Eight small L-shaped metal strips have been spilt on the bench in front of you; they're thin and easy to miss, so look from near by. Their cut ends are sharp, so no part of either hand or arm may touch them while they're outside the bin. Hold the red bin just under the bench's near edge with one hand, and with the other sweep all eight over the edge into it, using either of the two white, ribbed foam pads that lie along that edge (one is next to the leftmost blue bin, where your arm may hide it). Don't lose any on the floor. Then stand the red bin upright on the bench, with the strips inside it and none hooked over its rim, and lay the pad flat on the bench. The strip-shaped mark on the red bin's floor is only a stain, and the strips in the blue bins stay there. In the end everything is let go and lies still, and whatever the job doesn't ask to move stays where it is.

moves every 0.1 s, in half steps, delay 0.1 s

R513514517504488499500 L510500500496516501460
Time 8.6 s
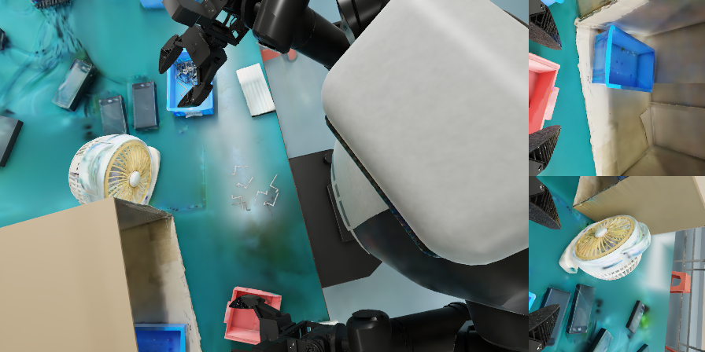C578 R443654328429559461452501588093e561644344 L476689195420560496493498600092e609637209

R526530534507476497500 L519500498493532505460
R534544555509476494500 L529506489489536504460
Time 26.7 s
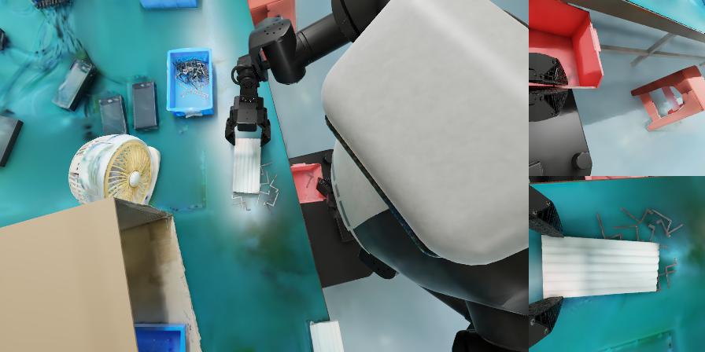C578 R488715315494590458400495503074e569628370 L545736295465565567592539510002e612636205

R527504497 L500500502
R527504499 Le492504488
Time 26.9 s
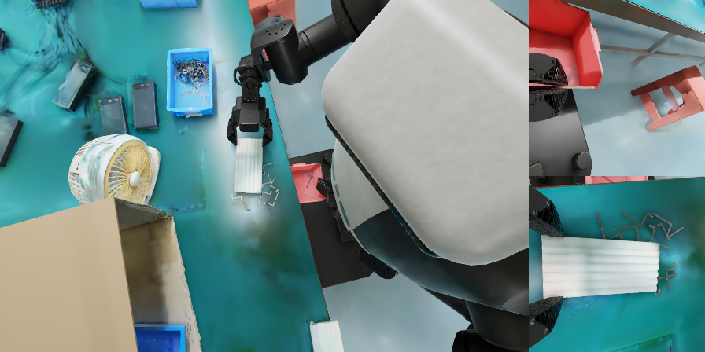C578 R490715315494590458400495503074e570627370 L545736296465565567592539510002e611636205

R525502499500500498490 Le492504488
R525504499
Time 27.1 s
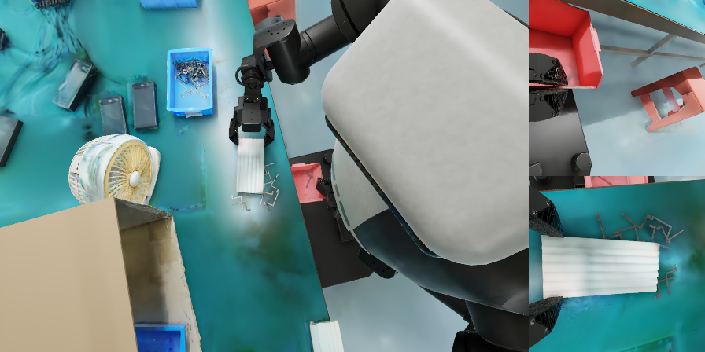C578 R491715315494590458400494503074e571627370 L545736296465565567592539510002e611636204

R525504499 L502500502
R520504500
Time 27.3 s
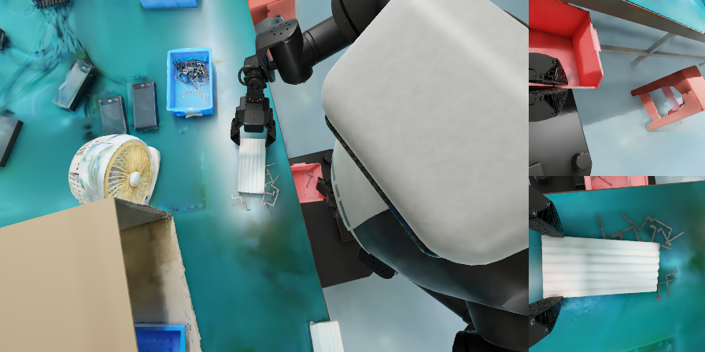C578 R492715315493590458400494503074e572626370 L545736296465565567592539510002e611636204

R516504499
R515504499
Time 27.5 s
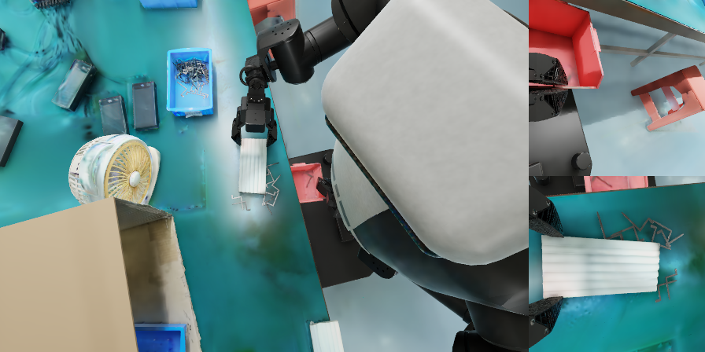C578 R492715315493590458400494503074e573626370 L545736296465565567592539510002e611636204

R515504499
R513504498
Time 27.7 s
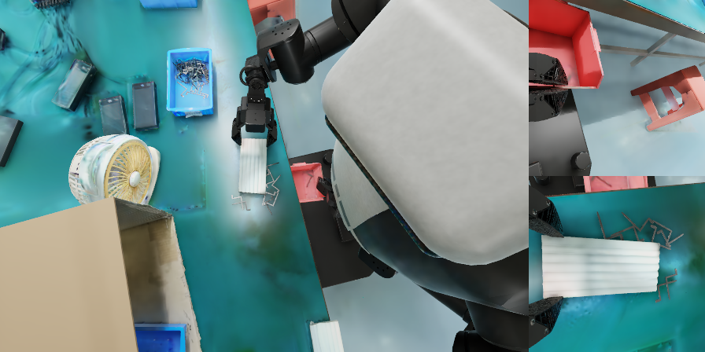C578 R492715315493590458400494503074e573626370 L545736296465565567592539510002e611636204

R513504498
R513504498
R515504499
R526504501501500496490 L498500508
R540504504503500494490 L497500518
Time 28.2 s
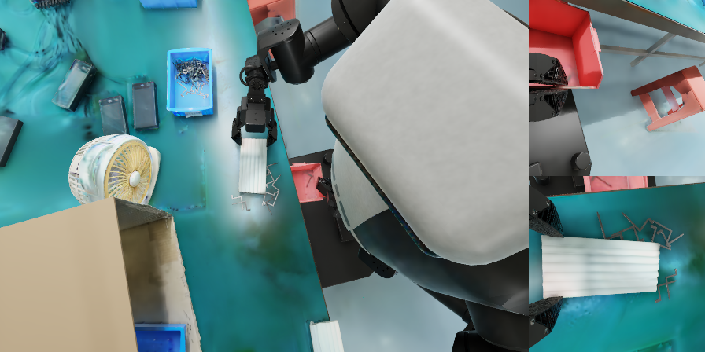C578 R493715315493591458400494503074e573625370 L545736296465566567592539510002e610636204

R548504507503500494490 L495498524
R548504507 L496498522
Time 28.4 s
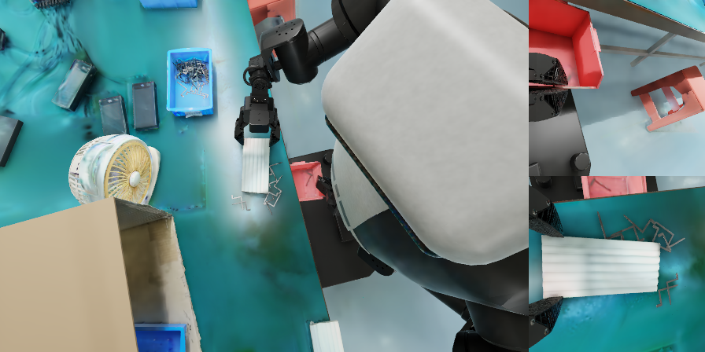C578 R496715316494591459400494503074e576624370 L545736298465565567592539510002e610637205

R548502507503500496490 L498500512
R546500507505500495490 L501500506
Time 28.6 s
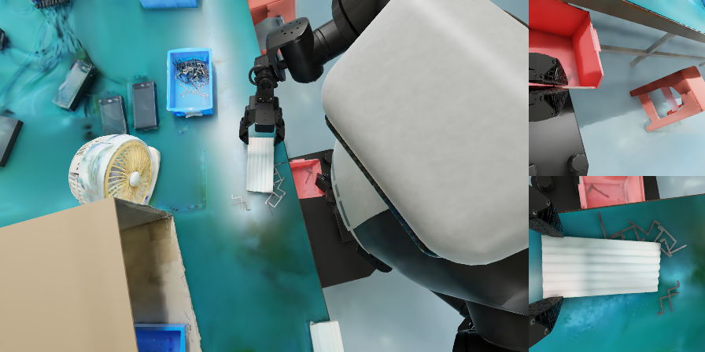C578 R499715316493591460400494503074e578622370 L545736299465565567592539510002e610637206

R544500506505500495490 Le492504490
R542502504 Le490504490
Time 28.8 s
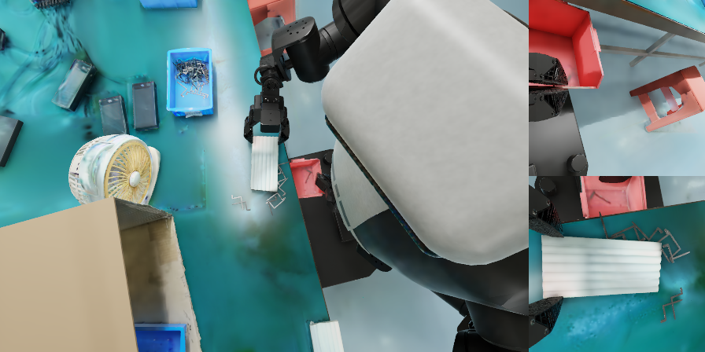C578 R502714317494592461400495503074e580621370 L545736300465565567592539510002e610637206

R540502504
R538502505503500496490 L498498502
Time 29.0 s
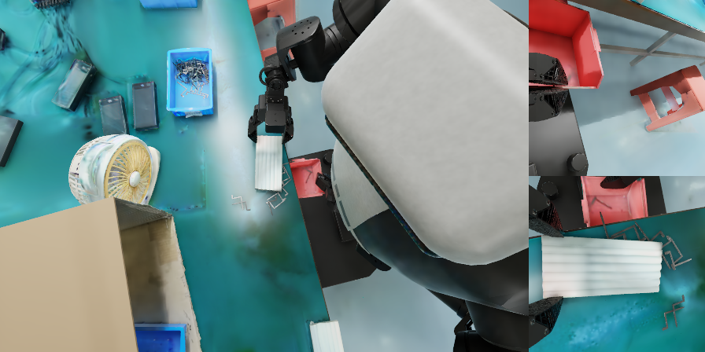C578 R505715318494592462400495503074e582618370 L545736300465566567592539510002e609638205

R535500507
R534500504 L500500498
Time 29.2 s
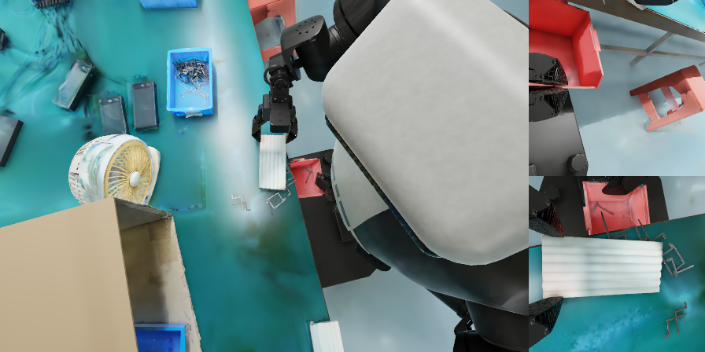C578 R507715318495593463400495503074e584617370 L545736300465565567592539510002e609638205

R532500504 L502500488
R530500504502500498490 L504500478
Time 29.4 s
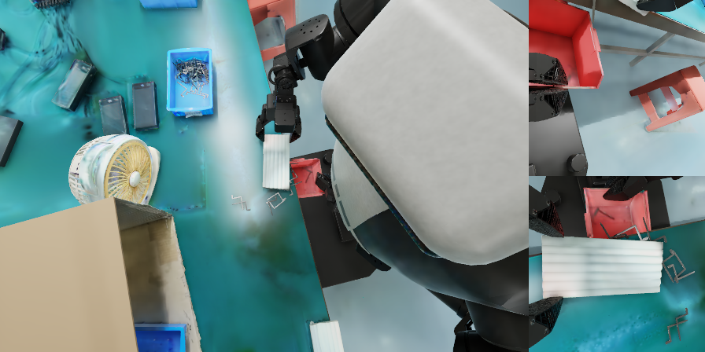C578 R511715319495593463400496503074e586615370 L545736299465565567592539510002e609637204

R528500503 L508502467
R530500502 L510502461
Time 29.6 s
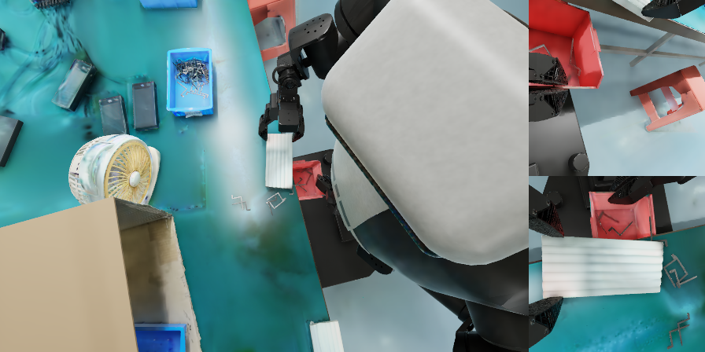C578 R513715319494593464400495503074e587613370 L545736297465565567592539510002e609637202

R525490507 L508502467e498494467
R518478512 L505500474
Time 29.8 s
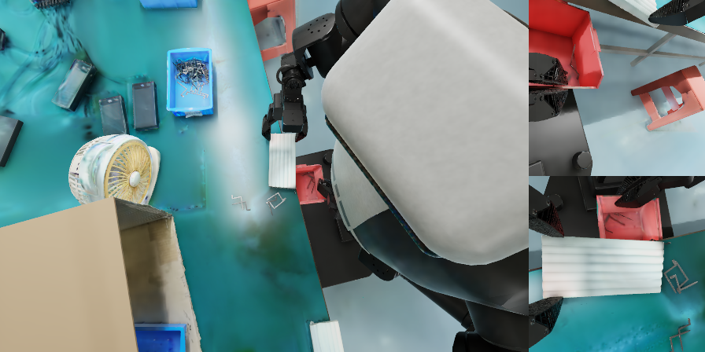C578 R515715320495593464400495503074e589612370 L546736294465565567592539510002e610636200

R488466500 L502500488
R462458487 L501500496
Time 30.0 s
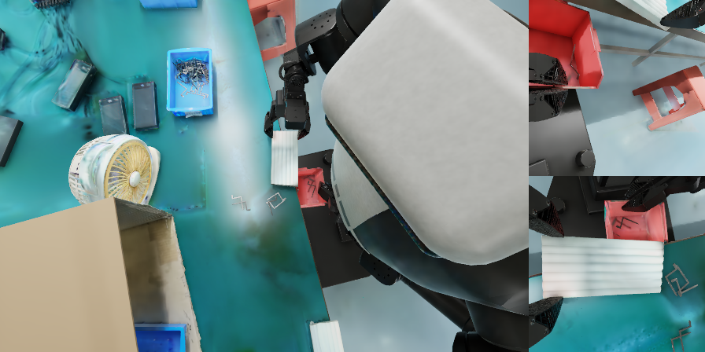C578 R516713321496594465400496503074e589611371 L547736292465566567592539510002e609636198

R437468469500496502490
R432482460500494502490
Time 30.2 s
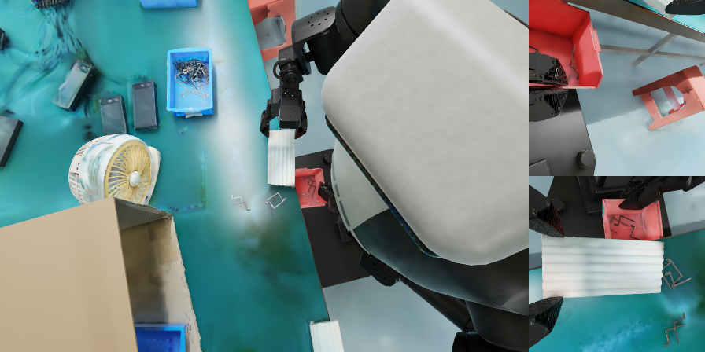C578 R510709319496594466400497503074e586615371 L547736292465565567592539510002e609636198

R432490450498494502490
R455494467
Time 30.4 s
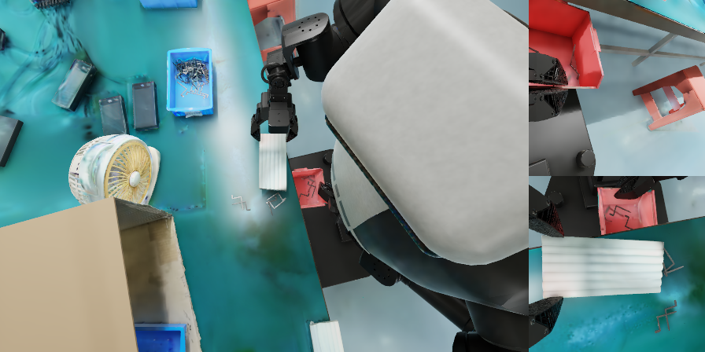C578 R503708315497594465400497501074e581620370 L547736292465565567592539510002e609636198

R455496467498494502490e447536500
R450498462500492498490e433542497
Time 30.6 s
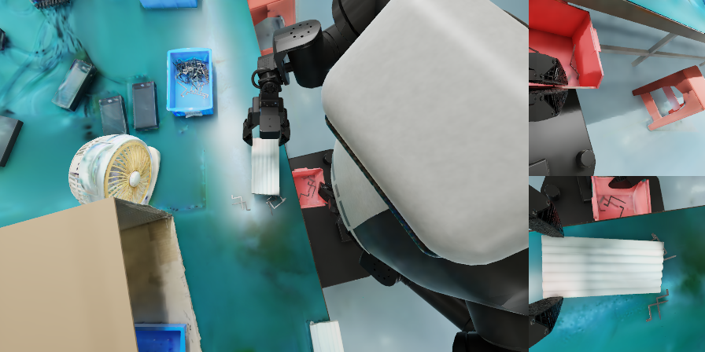C578 R500708312497594465400497500074e575624370 L547736292465565567592539510002e609636198

R436496453500490500490
R456496465498494502490
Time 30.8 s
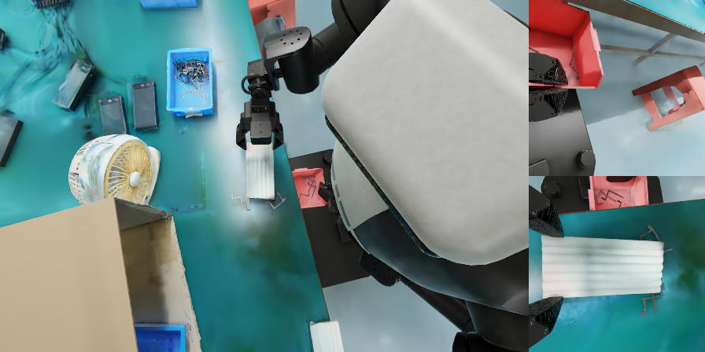C578 R495708309498594466400497497074e571627369 L547736292465565567592539510002e609636198

R457498469498494502490
R450500464498494500490
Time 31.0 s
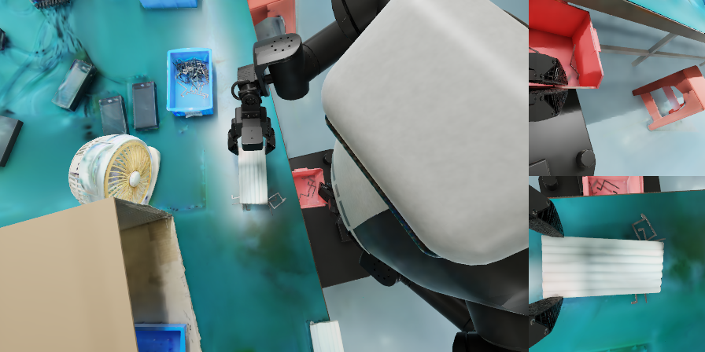C578 R490708306499594465400497495074e564632367 L547736292465565567592539510002e609636198

R435496455500492500490
R455496467
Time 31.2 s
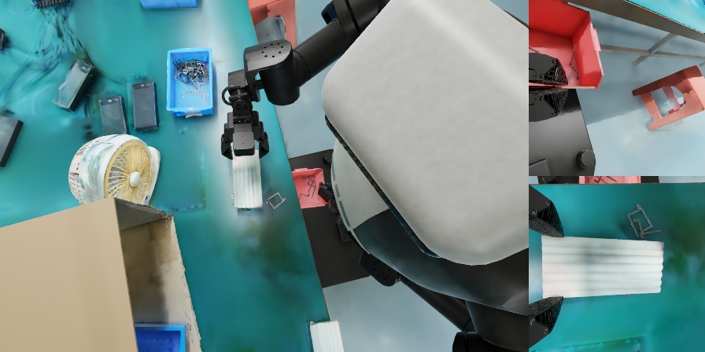C578 R485708303499594465400497493074e559634366 L547736292465565567592539510002e609636198

R456496465498494502490
R450500462498494500490
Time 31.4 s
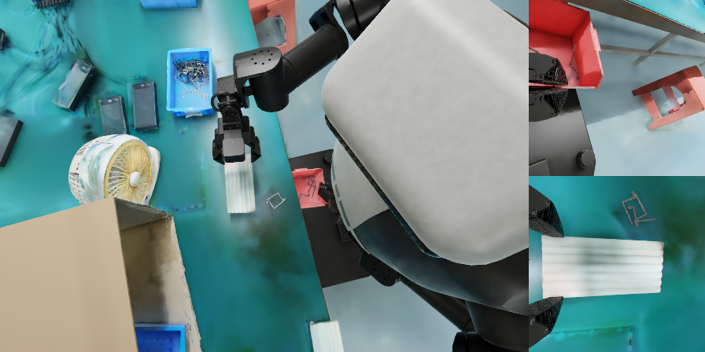C578 R480708299500594465401496491074e552637363 L547736291465565567592539510002e609636198

R437498455498492500490
R457496467498494500490
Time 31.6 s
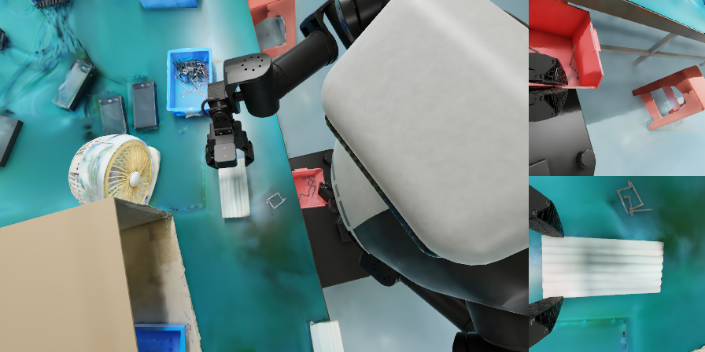C578 R475708296501594465401497489074e548639361 L547736291465565567592539510002e609636198

R457496467498494500490
R454498463498494500490
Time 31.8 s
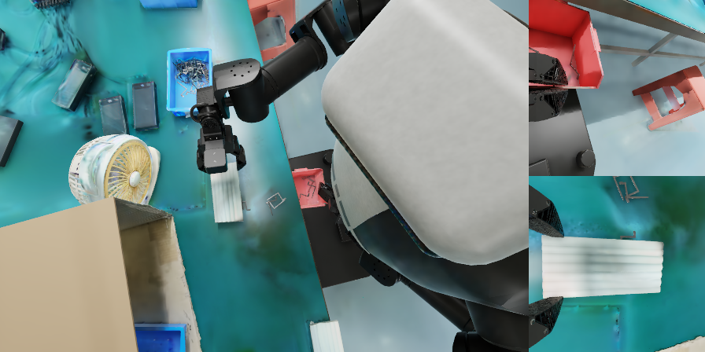C578 R470708293501594465401496487074e542641359 L547736291465565567592539510002e609636198

R447496459500494500490
R459498468500494500490e447502482
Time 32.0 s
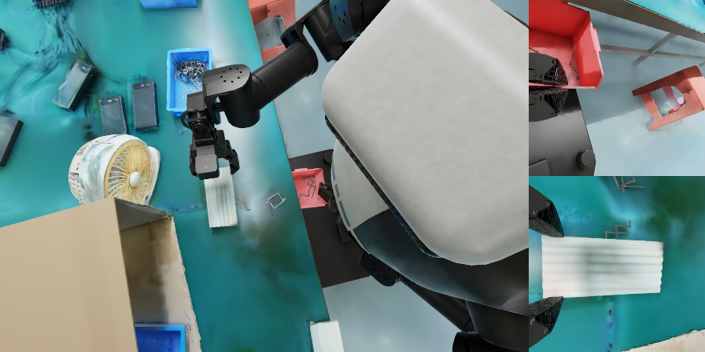C578 R464708289502594465401497485074e536642355 L547736291465565567592539510002e609636198

R470506476e459498490
R478514486
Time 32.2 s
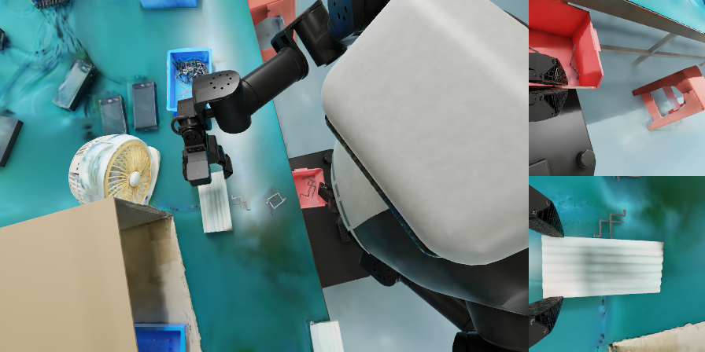C578 R462709287502594465401496484074e532642354 L547736291465565567592539510002e609636198

R486516487500496498490
R492510488
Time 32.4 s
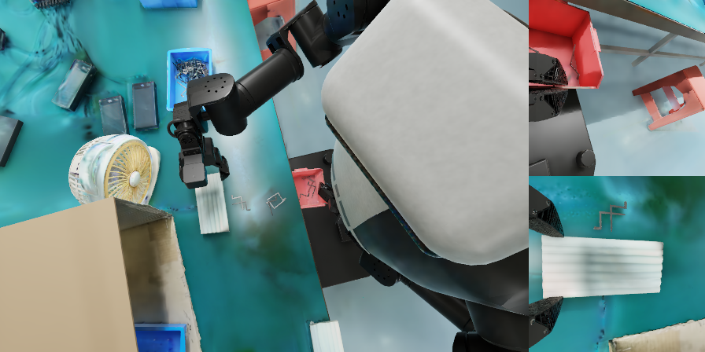C578 R459710286502594466402496483074e530642353 L547736291465565567592539510002e609636198

R497510493
R501510496
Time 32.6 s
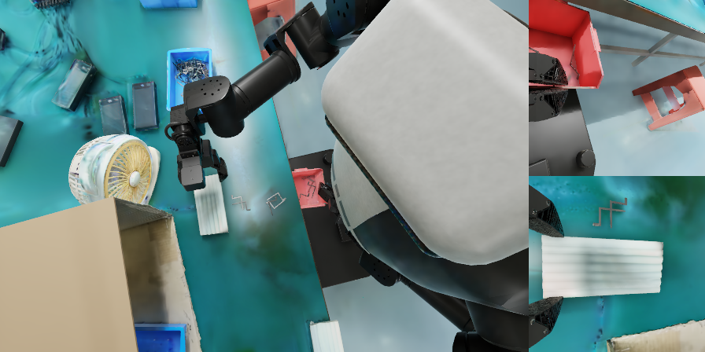C578 R458712286503594466402496482074e529642352 L547736291465565567592539510002e609636198

R503510494
R501510494
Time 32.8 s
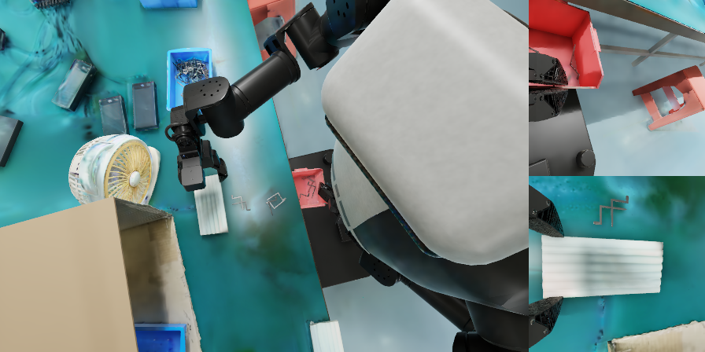C578 R458713286503594466402496482074e528642352 L547736291465565567592539510002e609636198

R501510494
R501508496
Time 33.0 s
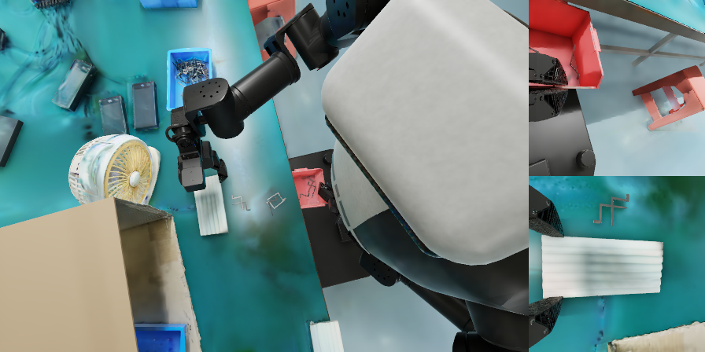C578 R458714286503594466402496482074e528642352 L547736291465565567592539510002e609636198

R501508496500500500490
R501506496
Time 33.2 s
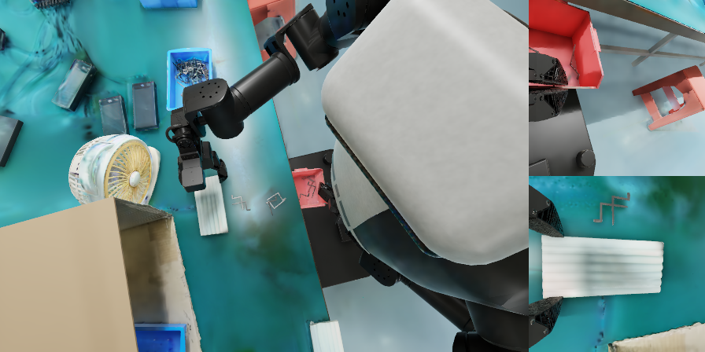C578 R458715286503594466402496482074e528642352 L547736291465565567592539510002e609636198

R503502496
R503500496
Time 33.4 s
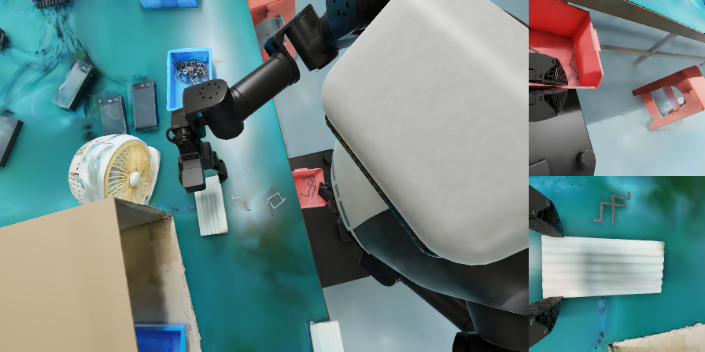C578 R458715285503594466402496482074e528642352 L547736291465565567592539510002e609636197

R501500496
R501500496
R503502496
R503502496
R503500496
R518502499502500500490 L502500492
R534504504 L503500482
R549506508 L504498478
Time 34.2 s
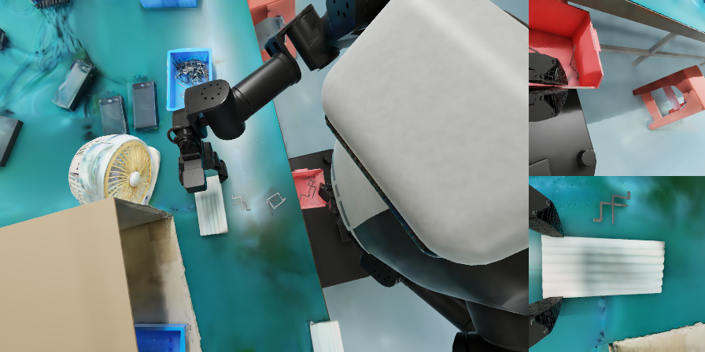C578 R459715286501594467402495482074e530642352 L547736290465565567592539510002e609635196

R559508513503500496490 L504498478
R560506514 L504498480
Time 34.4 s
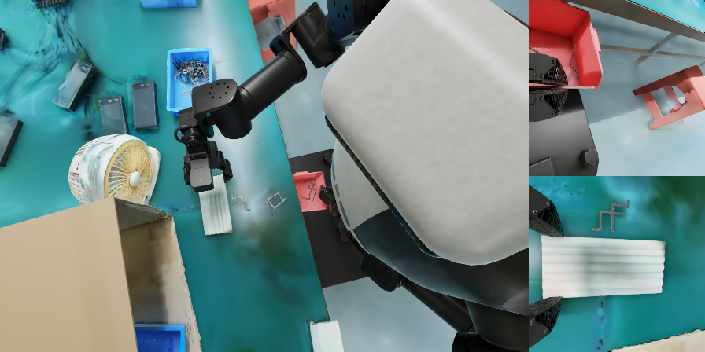C578 R463715287500594467402494483074e534642354 L548736288465566567592539510002e610635195

R563506512503498496490 L504498480
R564508514503498496490 L503498486
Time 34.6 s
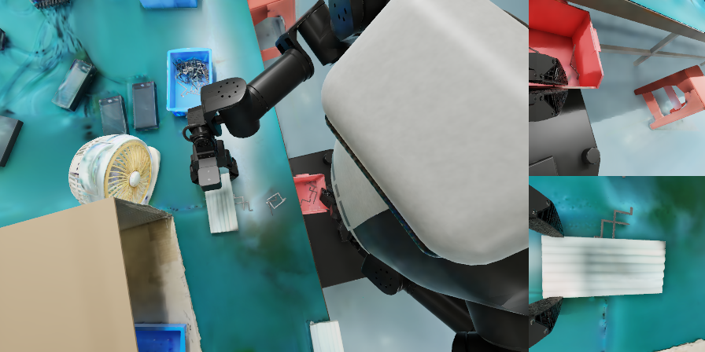C578 R468715288500595468402494482074e537642356 L548736286465566567592539510002e610634194

R564508514505500497490 L502498492
R564508514503500494490
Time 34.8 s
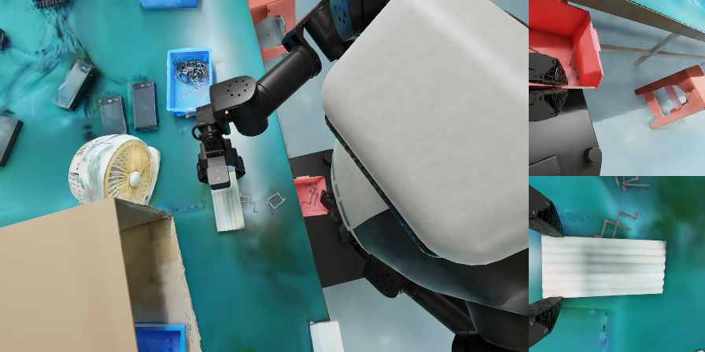C578 R472715289499595469402494483074e541641358 L548736285465566567592539510002e610634193

R565506511503498494490
R561506512503498494490
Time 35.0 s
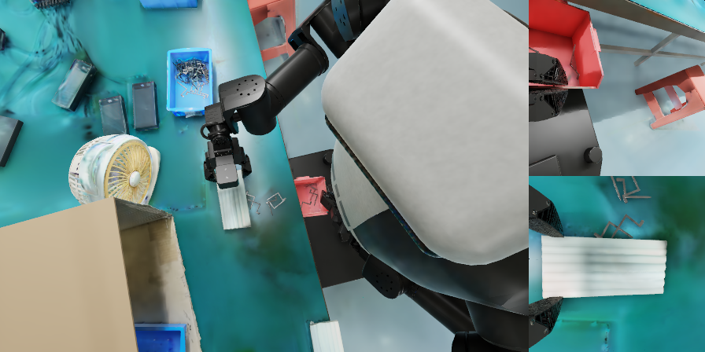C578 R477715290500595470402494483074e544640359 L548736285465566567592539510002e610634193

R559506509
R555506509
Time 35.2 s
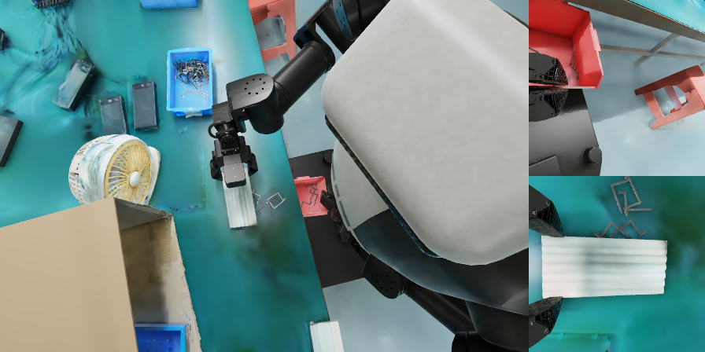C578 R480715291500596471402494482074e546640360 L548736285465566567592539510002e610634193

R551506510503500496490
R549506511
